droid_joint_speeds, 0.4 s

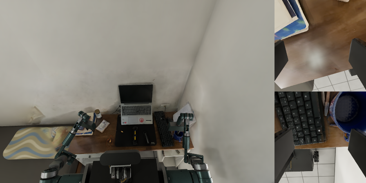R joints -71 73 102 -113 17 134 -2, 423 -423 155, 0 1 -100, -6 -100 -1, 59. L joints -119 -71 120 -102 -33 116 -15, 491 402 136, 0 0 -100, -34 -94 0, 62. Camera -105 -67 1266, 70 -1 -71, -3 -100 -2

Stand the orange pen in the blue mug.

[-0.16, 0.08, 0.39, -0.12, -0.39, 0.03, 0.70, 0.75, 0.00, 0.00, 0.00, 0.00, 0.00, 0.00, 0.00, 0.22]
